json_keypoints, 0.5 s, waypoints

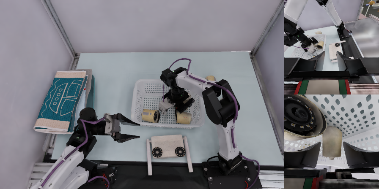R 350 -169 43, -3 -15 -99, 80 59 -11, 82. L 129 76 220, -8 -100 -5, -98 9 -18, 45. Camera -171 24 959, 54 3 -84, -5 -100 -6
{"right": {"points": [352.8, -150.5, 161.6, 308.7, -198.6, 48.6, 390.6, -138.5, 37.3]}, "left": {"points": [138.2, 195.4, 225.6, 96.9, 78.8, 213.6, 160.1, 73.1, 225.5]}}

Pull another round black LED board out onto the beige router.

{"right": {"points": [348.8, -150.3, 161.5, 330.3, -181.1, 45.1, 363.7, -155.8, 40.7]}, "left": {"points": [138.2, 195.3, 225.6, 96.7, 78.8, 213.5, 160.2, 73.0, 225.4]}}
